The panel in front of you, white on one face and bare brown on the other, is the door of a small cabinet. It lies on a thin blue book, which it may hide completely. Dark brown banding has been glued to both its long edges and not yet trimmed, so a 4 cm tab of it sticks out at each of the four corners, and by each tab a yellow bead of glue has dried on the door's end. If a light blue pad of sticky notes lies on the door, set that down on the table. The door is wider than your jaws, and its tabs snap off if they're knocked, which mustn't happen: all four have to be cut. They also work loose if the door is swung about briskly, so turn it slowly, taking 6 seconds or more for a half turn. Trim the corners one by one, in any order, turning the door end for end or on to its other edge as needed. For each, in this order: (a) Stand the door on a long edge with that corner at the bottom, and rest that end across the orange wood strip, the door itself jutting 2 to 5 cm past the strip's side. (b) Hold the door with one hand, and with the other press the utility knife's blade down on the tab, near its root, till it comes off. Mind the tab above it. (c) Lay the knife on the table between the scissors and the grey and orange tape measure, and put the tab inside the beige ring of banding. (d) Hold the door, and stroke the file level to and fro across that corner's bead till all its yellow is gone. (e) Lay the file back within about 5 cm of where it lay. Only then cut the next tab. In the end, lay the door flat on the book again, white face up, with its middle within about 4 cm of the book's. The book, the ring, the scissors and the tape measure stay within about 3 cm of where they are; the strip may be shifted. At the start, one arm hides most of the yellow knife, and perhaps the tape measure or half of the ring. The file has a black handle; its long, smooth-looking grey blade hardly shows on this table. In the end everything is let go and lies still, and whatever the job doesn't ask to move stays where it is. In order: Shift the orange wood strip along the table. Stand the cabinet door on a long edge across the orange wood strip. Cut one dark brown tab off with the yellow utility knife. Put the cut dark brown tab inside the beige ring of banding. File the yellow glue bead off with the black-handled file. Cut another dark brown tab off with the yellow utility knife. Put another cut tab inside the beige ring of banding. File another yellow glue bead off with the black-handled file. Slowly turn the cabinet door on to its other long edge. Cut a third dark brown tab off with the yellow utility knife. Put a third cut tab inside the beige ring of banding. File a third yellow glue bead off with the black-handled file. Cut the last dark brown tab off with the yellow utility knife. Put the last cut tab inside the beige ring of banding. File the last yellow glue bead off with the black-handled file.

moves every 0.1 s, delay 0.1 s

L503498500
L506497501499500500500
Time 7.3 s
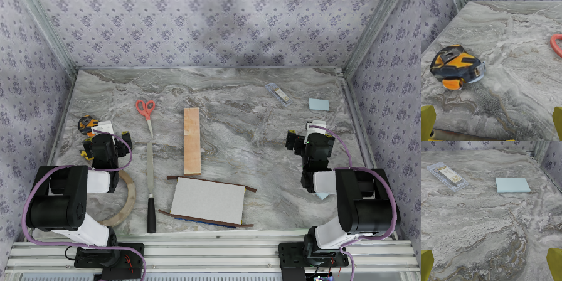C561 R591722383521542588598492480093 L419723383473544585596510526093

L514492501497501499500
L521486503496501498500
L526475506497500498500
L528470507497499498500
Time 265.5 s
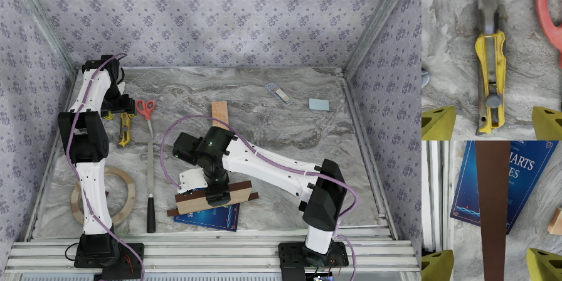C561 R513702325502600498481502598060 L427726404501600501599499511060

R493518503502500503500
R492516504502500504500
R492513505502500504500
R492507505502500504500
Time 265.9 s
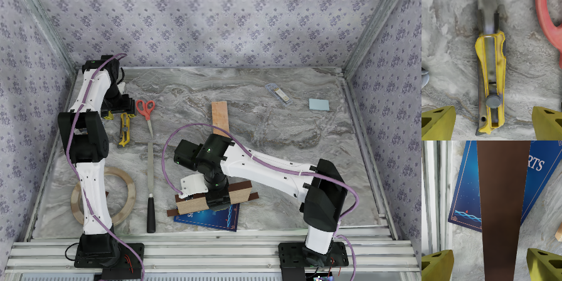C561 R513708324503600498480502598060 L427726404501600501599499511060

R493505504502500504500
R494506504502500503500
R495508503
R495507503
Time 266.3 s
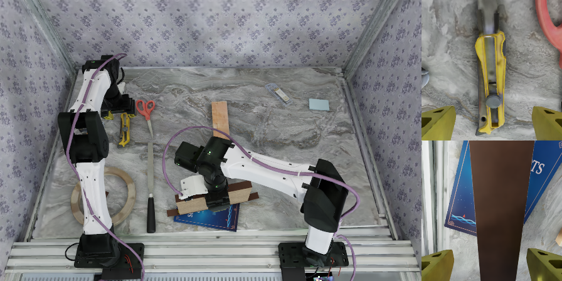C561 R512710325502600499480501598060 L427726404501600501599499511060

R494506503
R494506503
R495505503
R496504503
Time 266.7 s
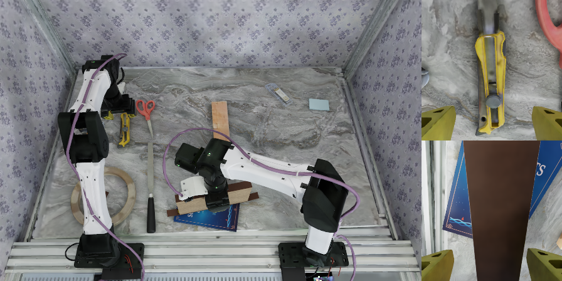C561 R512712325501600499480501598060 L427726404501600501599499511060

R496502503
R496501503
R496501503
R496501502
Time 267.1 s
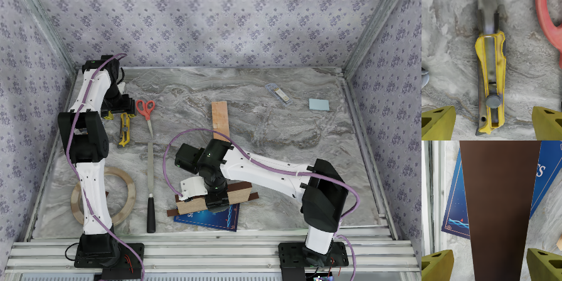C561 R512712325500600500480501598060 L427726404501600501599499511060

R497501502
R498501501
hold
hold
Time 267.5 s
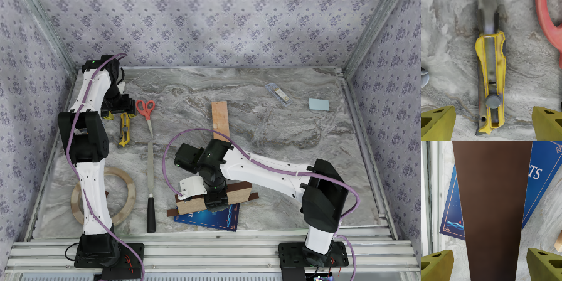C561 R511712325499600500480500598060 L427726404501600501599499511060

hold
R500501500500500500460
R500501500500500500460
R500501500500500500460
R500501500499500499478
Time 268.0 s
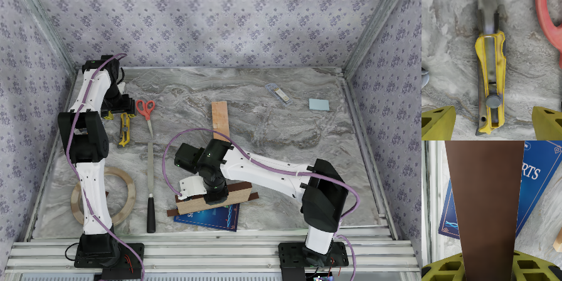C561 R511712326499600501480499598022 L427726404501600501599499511060

R500501500499500499478
R500501500499500500478
R501500500 L500496500
R501498500 L500493500501500500500
R501495500 L500493499
R501491500 L500495497
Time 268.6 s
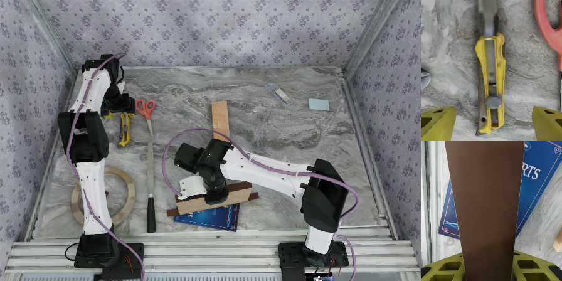C561 R511712326499600501480499598022 L427725405501600502599499511060

R502487504 L500499497
R504482508 L500502497499500500500
R506479515500501501490 L500502497
R509476522500502502490 L500502497
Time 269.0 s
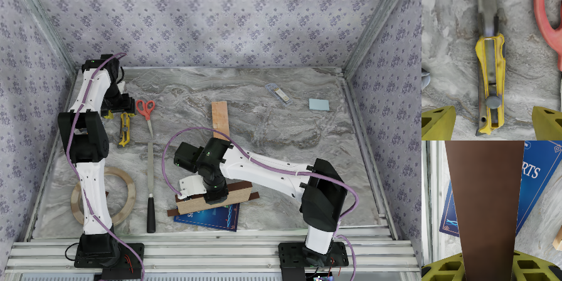C561 R511710327500600501481499598022 L427725405501600502599499511060

R513478530500502502490 L500502497
R516479535499502502490 L500502497
R517482538499501503490 L500502497
R517483538498500503490 L500502497
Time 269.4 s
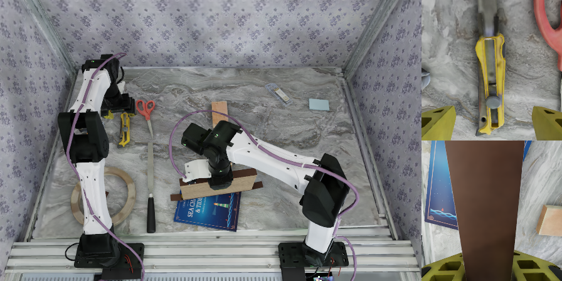C561 R515706336498600502486498599022 L427725405501600502599499511060

R512486526498499503490 L500502497
R510486525498498504490 L500501498
R511487527497499505490
R507487520497498504490
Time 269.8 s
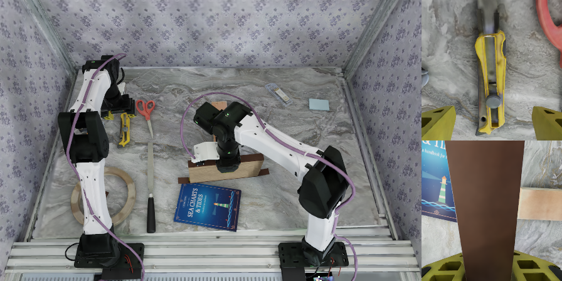C561 R520705348498600502489498599022 L427726404501600501599499511060

R509489526498500505490
R511490528498499505490
R512492533498500505490
R514494537498500506490
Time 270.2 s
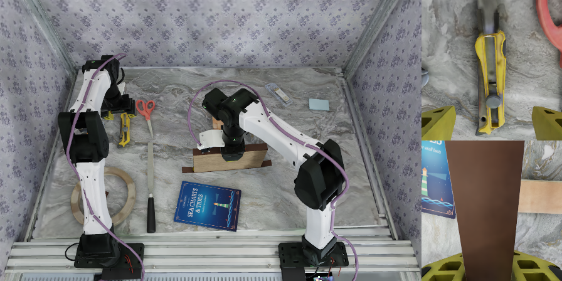C561 R524704357496600500491499600022 L427726404501600501599499511060

R514497537499500506490
R512497532499499506490
R506495521499499506490
R503494517499498506490
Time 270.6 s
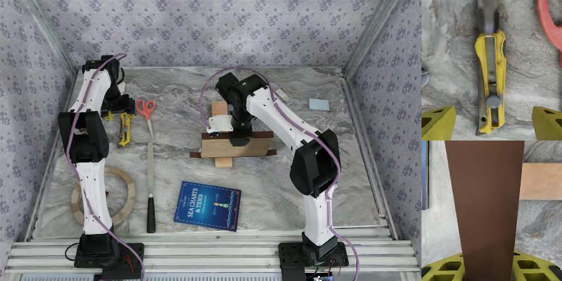C561 R530707370495600500495499600022 L427726404501600501599499511060

R501493515499498506490
R501493515499499506490
R501493512499500506490
R502492509499500505490
